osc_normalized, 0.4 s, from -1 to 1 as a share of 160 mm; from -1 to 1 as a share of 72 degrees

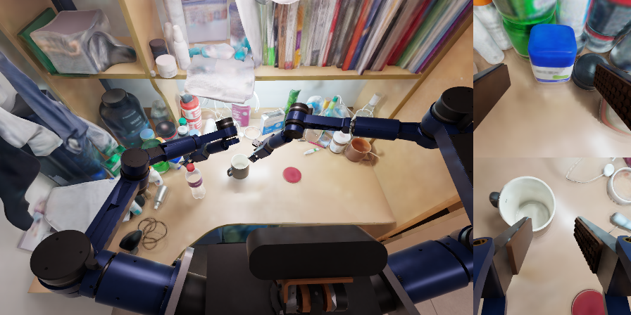R 510 -6 162, 35 31 -88, 79 -61 10, 42. L 548 325 100, 25 72 -65, 94 -34 -1, 75. Camera -56 91 985, 56 -2 -83, -4 -100 0

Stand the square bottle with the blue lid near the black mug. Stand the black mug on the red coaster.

[0.100, 0.033, -0.043, 0.023, 0.003, -0.015, -0.11, 0.000, 0.000, 0.000, 0.000, 0.000, 0.000, -1.00]
